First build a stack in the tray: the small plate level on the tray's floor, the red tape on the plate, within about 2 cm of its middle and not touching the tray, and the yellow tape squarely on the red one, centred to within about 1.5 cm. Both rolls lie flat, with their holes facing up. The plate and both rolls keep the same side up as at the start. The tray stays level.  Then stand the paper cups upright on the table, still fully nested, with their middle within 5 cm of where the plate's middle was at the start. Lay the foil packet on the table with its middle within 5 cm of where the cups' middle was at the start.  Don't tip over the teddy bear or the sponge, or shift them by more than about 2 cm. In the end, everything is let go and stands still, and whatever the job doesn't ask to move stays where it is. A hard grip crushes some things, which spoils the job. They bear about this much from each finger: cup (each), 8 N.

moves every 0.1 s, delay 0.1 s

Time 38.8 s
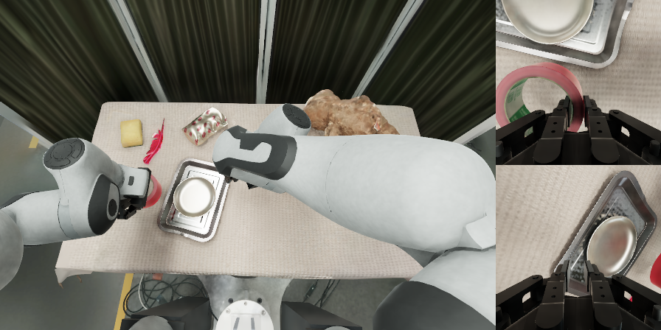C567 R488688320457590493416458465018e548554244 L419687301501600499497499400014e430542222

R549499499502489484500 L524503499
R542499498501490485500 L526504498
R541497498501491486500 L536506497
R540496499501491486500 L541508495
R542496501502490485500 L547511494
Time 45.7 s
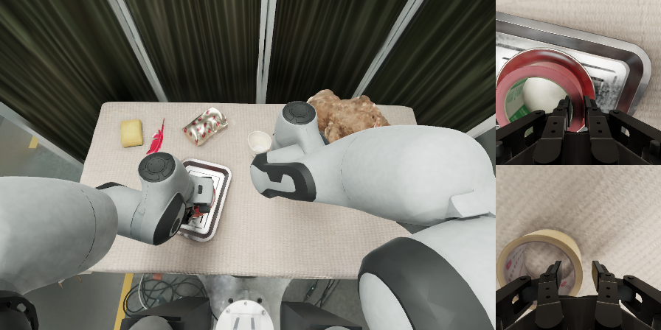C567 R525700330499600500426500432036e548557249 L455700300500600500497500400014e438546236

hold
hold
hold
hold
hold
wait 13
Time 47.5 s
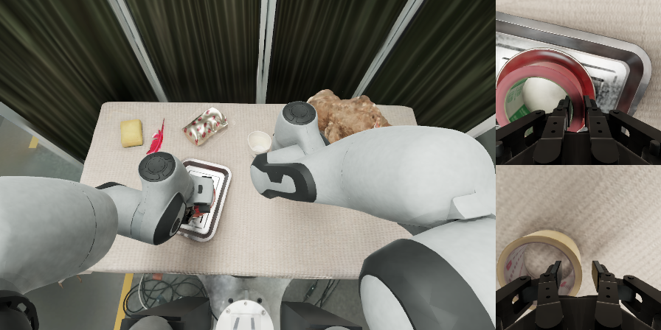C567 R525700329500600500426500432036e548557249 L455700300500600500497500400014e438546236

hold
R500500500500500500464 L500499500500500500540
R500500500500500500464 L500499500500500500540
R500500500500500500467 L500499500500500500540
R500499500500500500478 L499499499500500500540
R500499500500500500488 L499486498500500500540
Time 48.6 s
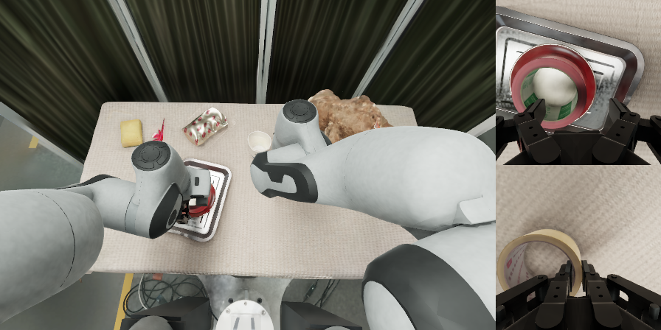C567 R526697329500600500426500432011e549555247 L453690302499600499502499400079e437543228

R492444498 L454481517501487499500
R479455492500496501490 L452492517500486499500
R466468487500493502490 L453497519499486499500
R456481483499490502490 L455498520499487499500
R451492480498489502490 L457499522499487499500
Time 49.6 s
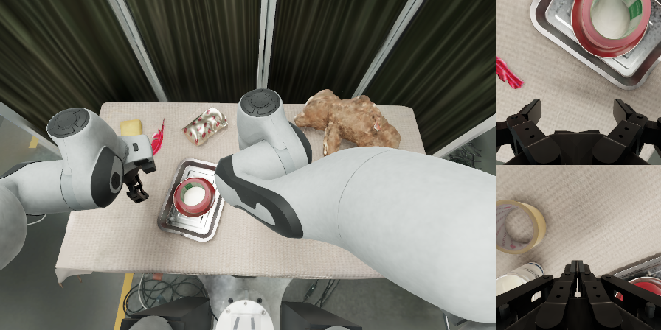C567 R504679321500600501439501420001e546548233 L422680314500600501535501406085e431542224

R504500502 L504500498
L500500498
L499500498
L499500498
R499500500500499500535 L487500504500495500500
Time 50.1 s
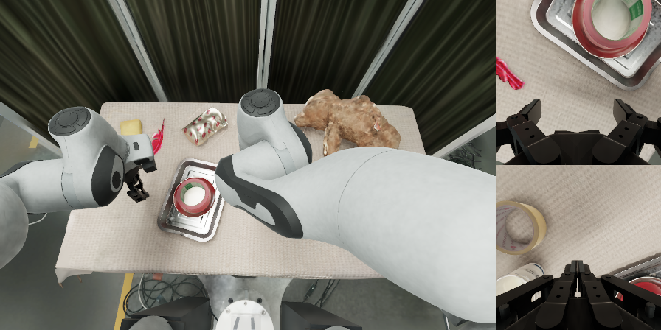C567 R505679321501600501439501421001e546548233 L423680314500600501534501406085e430543225

R500500500500499500535 L475501510499491500500
R508504503500498500532 L463501517499487500500
R517509505500498501522 L456502523499486500500
R522511507500497501512 L458504525498486500500
R531517511500496501500 L462505525498487500500
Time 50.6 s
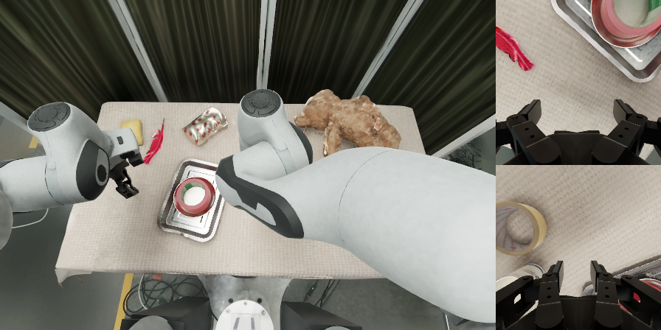C567 R506679321501600501440501420035e546548233 L413678317500600502545501411085e429543227

R533520514500495501500 L467505524498488499500
R532522515500495502500 L473505522499490499500
R528522515500495502500 L477504519499491499500
R517518512501496502500 L486505514499494499500
R513516511501496502500 L489504512499495499500
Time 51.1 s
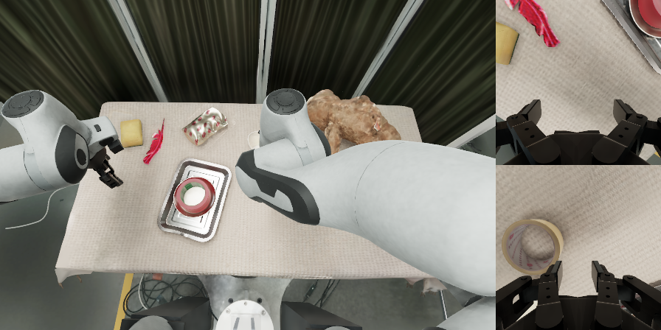C567 R518683324501600500443500418035e548549236 L400678322500600501556501417085e426545232

R510514511501497502500 L490504511499495499500
R510513510501497502500 L490504511499495499500
R511513511501498502500 L490503511499495499500
R510513510 L491504510500496499500
R510512510501498502500 L491504510500496499500
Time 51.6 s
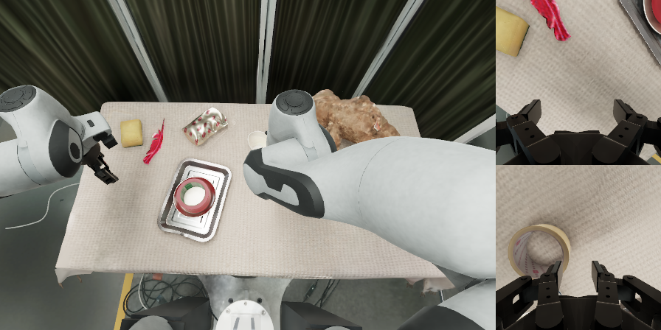C567 R522686325501600500445500416035e549550238 L396678324499600500561501420085e425545235

R509512510 L492504509500496499500
R509512510500498502500 L492504509499496499500
R506511510 L495504508499497499500
R504509509 L497504507
R502508510 L499504506
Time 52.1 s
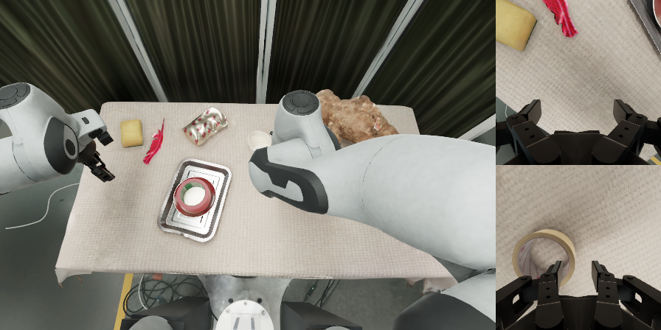C567 R525688326501600499447500415035e550551239 L394678326499600500563501423085e425546236

R500507510 L499504505
R500507510 L499504505
R500507510 L499504505
R500507509 L499503504
R500505507 L500502502
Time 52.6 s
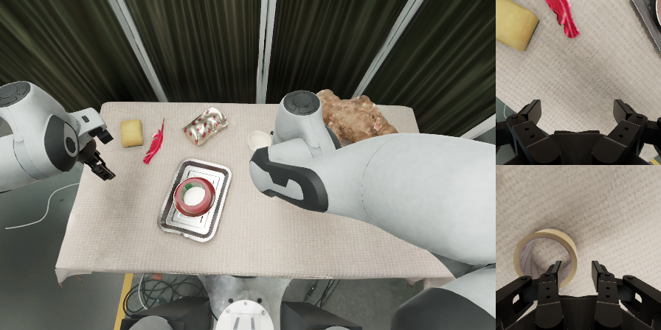C567 R525688327500600500447500415035e550551240 L394679327500600500564500423085e424546238

R499503504
R499501502
hold
R499498499 L500498499
R499498498 L500498499
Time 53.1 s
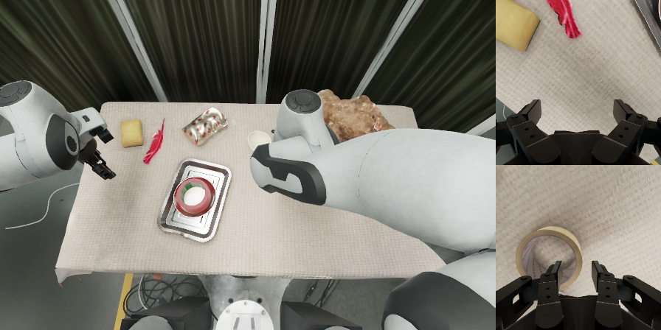C567 R525690329499600500447499415035e550553242 L393679327500600499564499424085e424547239

R499498498 L500498499
R499498498 L500498499
R499498498 L500498499
R499498498 L500498499
R499498498
R499498498
R499498498
R500498498
R500498498
R500499498
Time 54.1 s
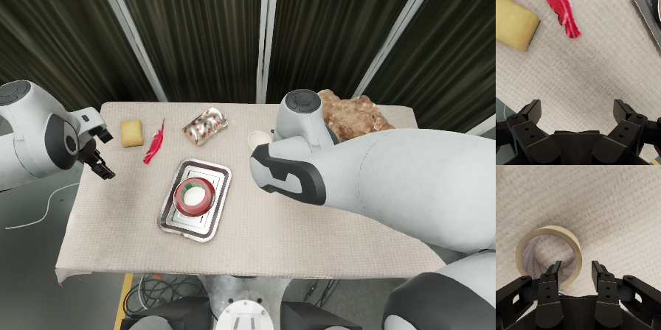C567 R525690329499600500447499415035e550552242 L393679327500600500564500423085e424547238

R500499498
R501500497
R501500497
R501500497
hold
hold
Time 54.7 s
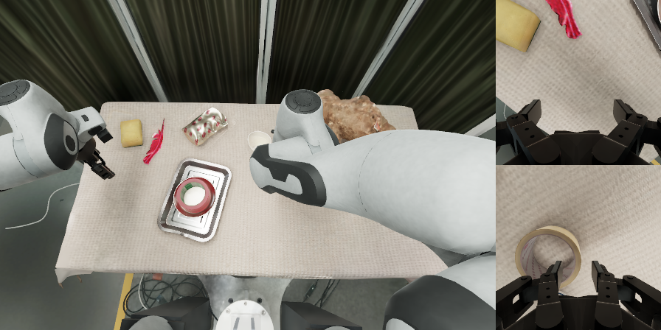C567 R525690328499600500447499415035e550552242 L393679327500600500564500423085e424547238

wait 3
R501509500
R501517499500500499500
R501522499
R501523501
R501524504
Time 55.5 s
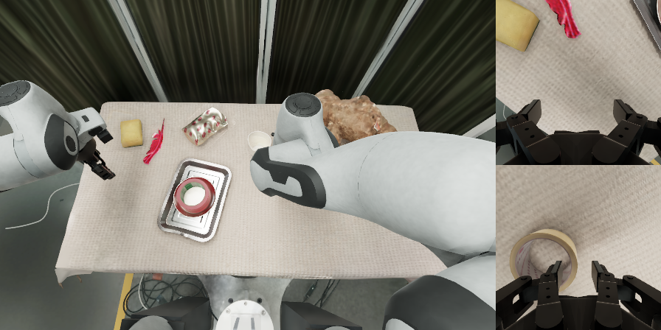C567 R525691326499600499447498415035e550552242 L393679327500600499564499423085e424547238

R501522506
R501520507
R501519507
R501518507
R501518507
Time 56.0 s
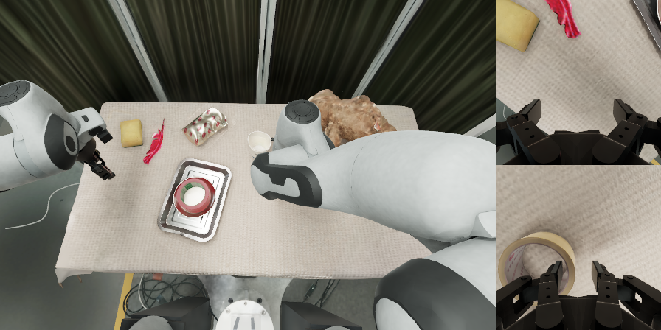C567 R525696326499600498447498415035e549554245 L393679327500600499564499423085e424547238

R501517508
R501514508
R501511508
R501509508
R501508509
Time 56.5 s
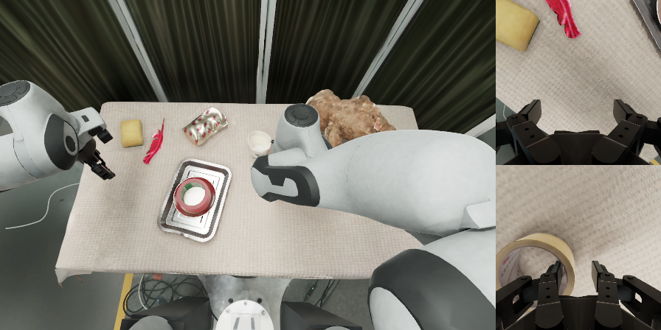C567 R525699325498600498447498415035e549555247 L393679327500600499564499423085e424547238

R501508509
R501508507
R500506506
R500504505
R499501504
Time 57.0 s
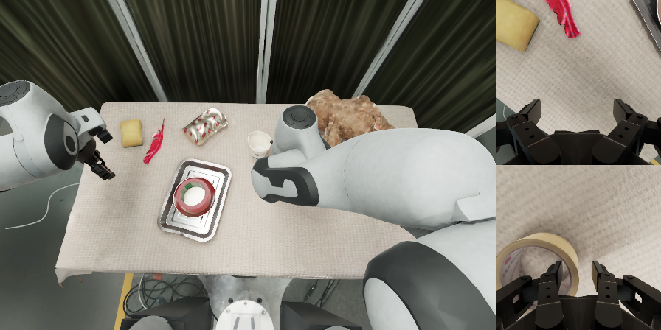C567 R525701327500600500447499415035e549556248 L393679327500600499564499423085e424547238

R500499502
hold
R500498499
R500498498
R500499498
R500499498
R501499498
R501499498
R501499498
R501499498
R501499498
R501499498
R501499498
R500499498
R500499498
R500499498
R500498498500500500464
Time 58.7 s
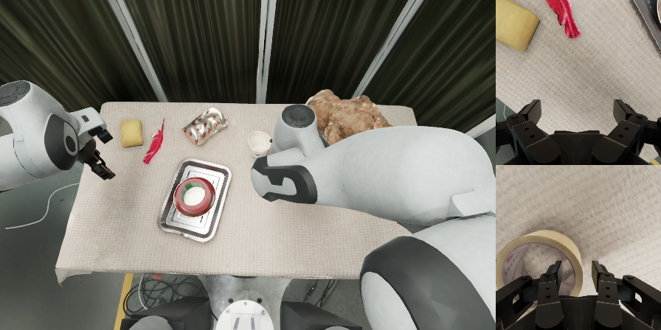C567 R525701328500600500447500415035e549557249 L393679327500600500564500423085e424547238

R500498498500500500464
R500498499500500500468
R500498499500500500478
R500498499500500500488
R500498500500500500490
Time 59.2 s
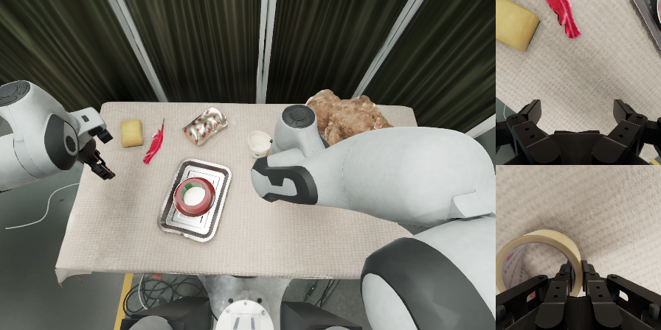C567 R525701328500600500447500415010e549557249 L393679327500600500564500423085e424547238

R500484500500500500490
R500470501500500500490
R496450500
R492434499
R478443493501498501490
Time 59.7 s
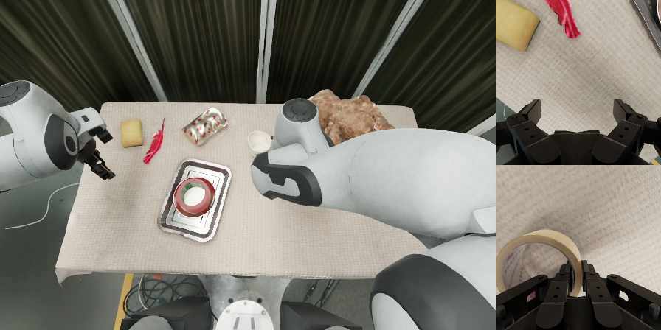C567 R526694328501600499447500415010e549554244 L393679327500600500564500423085e424547238

R465457488501496502490
R456475484500494502490
R451492481499494502490
R450501481499494502490
R451505482499495502490
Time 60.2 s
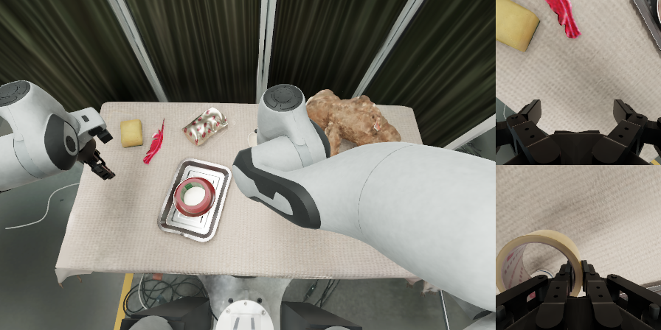C567 R514679323501600501453501412010e548548233 L393679327500600500564500423085e424547238

R465504489499497502490
R465503490500496501490
R463503491500496501490
R457504490500495501490
R465504493500496501490
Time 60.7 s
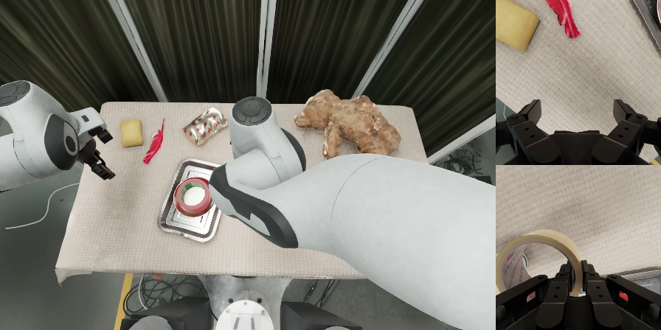C567 R500680316501600500459501409010e545548232 L393679327500600500564500423085e424547238

R462505494500496501490
R461505495500495501490
R455506494500494501490
R463506498500496501490
R459507498500496501490
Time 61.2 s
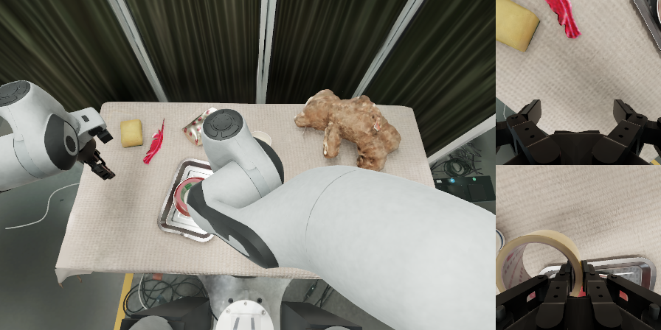C567 R487679310500600500465500406010e542548231 L393679327500600500564500423085e424547238

R457507498499495500490
R452508497499494500490
R460507499499496500490
R458508498499496501490
R459508498499496501490
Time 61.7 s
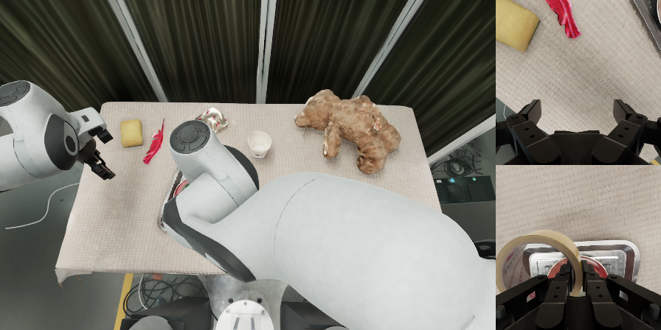C567 R474680305500600501471501404010e538550232 L393679327500600500564500423085e424547238

R459508498499495500490
R460507498499495500490
R470507501499497500490
R474507503
R478507504499498501490
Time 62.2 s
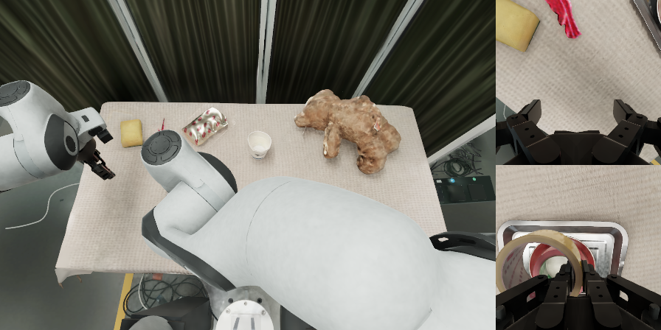C567 R463680301500600501476501403010e535551234 L393679327500600500564500423085e424547238

R478506504
R479506504
R479506503499498500490
R480506503
R480506503
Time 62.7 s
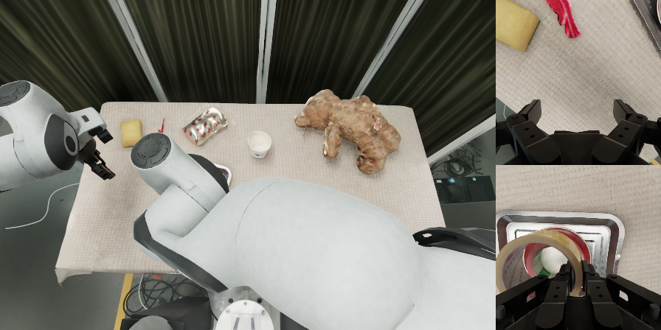C567 R459681300500600501478501402010e533552235 L393679327500600500564500423085e424547238

R481506503499499500490
R483506504
R486506505
R488506506
R490506506
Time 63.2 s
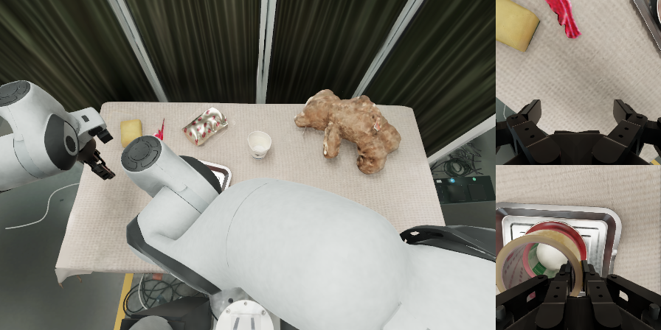C567 R456681299500600501479501402010e532553235 L393679327500600500564500423085e424547238

R491506506
R491506506
R491506506
R491506506
R493505504
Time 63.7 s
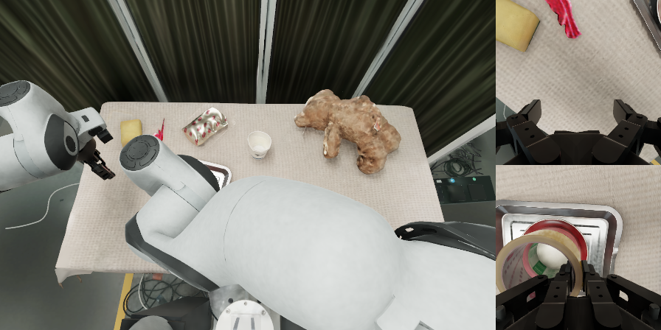C567 R455681299500600501479501402010e531554236 L393679327500600500564500423085e424547238

R496503503
hold
hold
R502497499
R502497499
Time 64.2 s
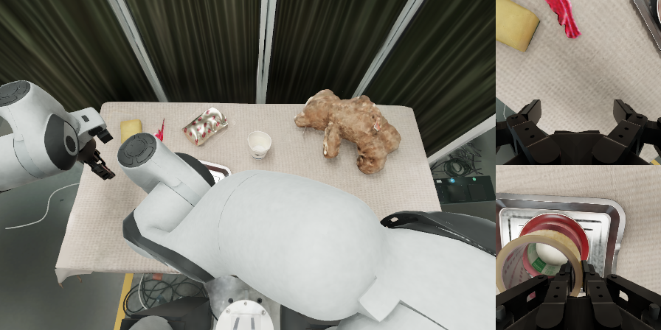C567 R453683300500600500479500402010e530555239 L393679327500600500564500423085e424547238

R503498499
R503498499
R503498499
R503498499
R503498498
R502498498
R502498498
R502499498
R502500498
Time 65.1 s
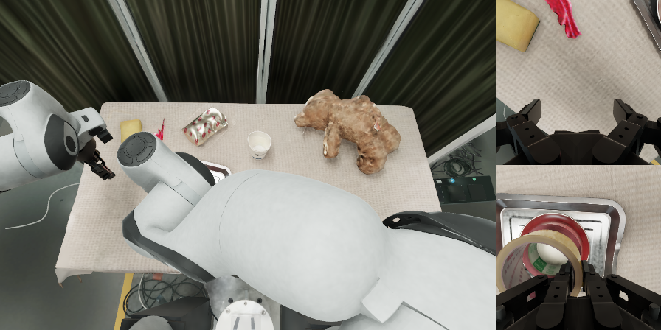C567 R453682300500600500479500402010e530555238 L393679327500600500564500423085e424547238

R502500498
hold
hold
hold
hold
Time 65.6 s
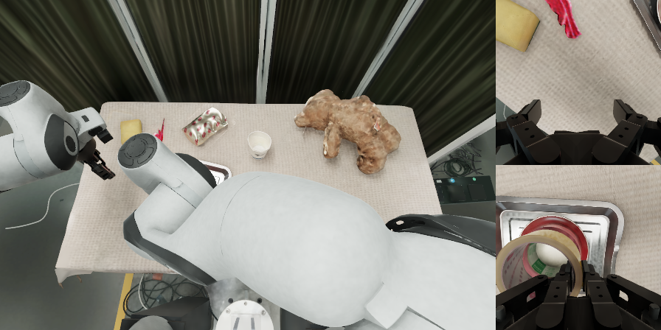C567 R454682300501600500479500402010e530555238 L393679327500600500564500423085e424547238

hold
R499506502
R499510502
R499513502
R498516503
R497516505
R496517505
R496518506
R496518505
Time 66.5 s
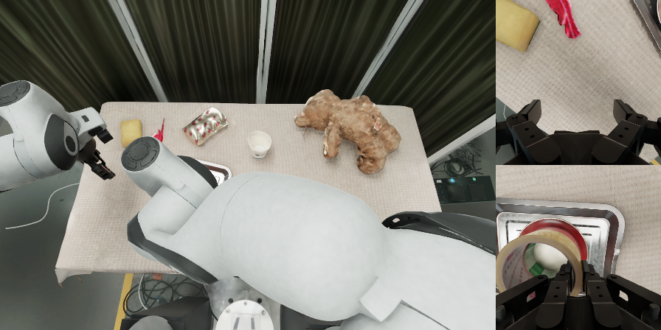C567 R454685299501600500479500402010e530555239 L393679327500600500564500423085e424547238

R496515505
R495512505
R495509505
R495508505
R495508505
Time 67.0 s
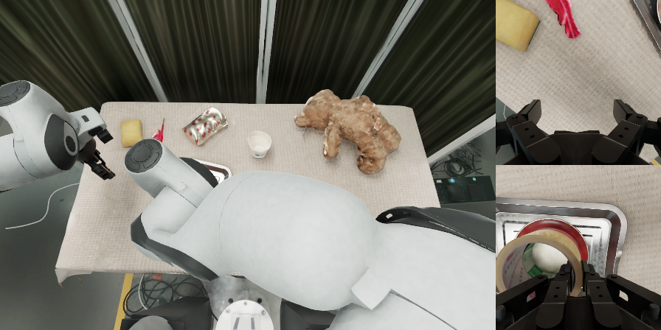C567 R455687299501600499479499402010e529556240 L393679327500600500564500423085e424547238

R495508505
R496507504
R496506503
R496503502
R496500502
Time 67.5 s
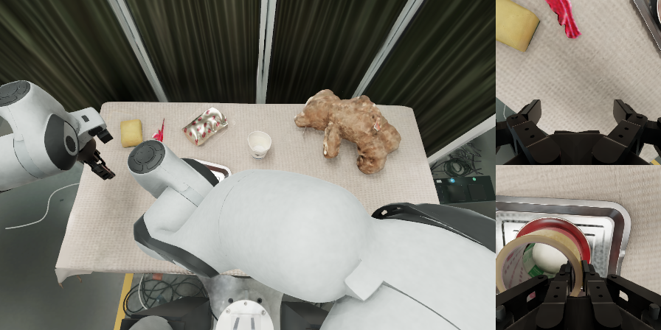C567 R454689300500600500479500402010e529557241 L393679327500600500564500423085e424547238

R497499501
R498499501
hold
hold
hold
